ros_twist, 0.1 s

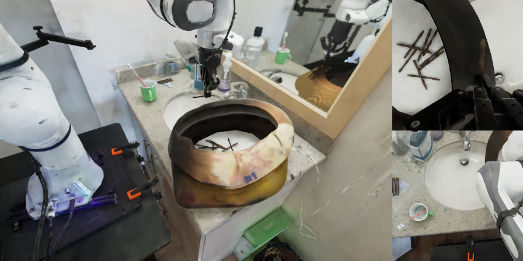R 479 -25 187, 0 -1 -100, 25 97 -1, 4. Camera 128 -498 565, 40 60 -69, 85 -52 3

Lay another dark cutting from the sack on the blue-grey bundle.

twist: {linear: {x: -0.002, y: 0.129, z: -0.023}, angular: {x: -0.01, y: 0.03, z: 0.07}}
gripper: {position: 0.000}
